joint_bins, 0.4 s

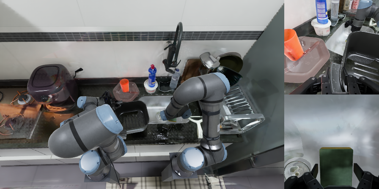R joints -76 -127 -133 -10 90 24, 446 -305 -144, 0 0 -100, -17 -98 0, 85. L joints -58 -87 -145 -46 40 96, 430 146 106, 33 -70 -64, -89 -46 5, 33. Camera -158 13 1083, 56 -3 -83, -3 -100 1

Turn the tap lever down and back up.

128 156 126 102 128 128 246 128 128 128 128 128 128 0
